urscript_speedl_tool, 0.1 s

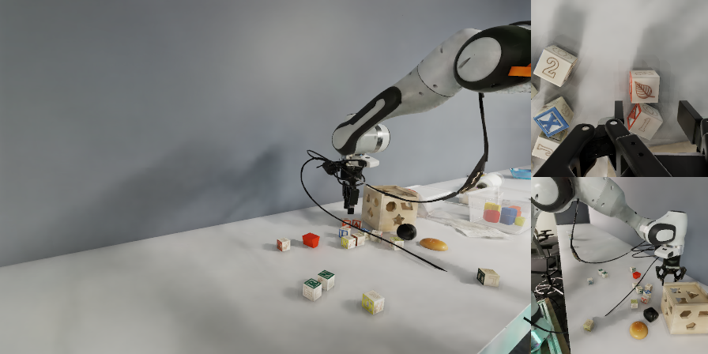R 315 301 929, 2 100 2, 7 -2 100, 54. Camera 372, 0 19 98, 100 -1 0

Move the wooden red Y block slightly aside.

speedl(in_tool([0.000, 0.000, 0.000, 0.00, 0.00, 0.00]), a=5)
rq_move(96)
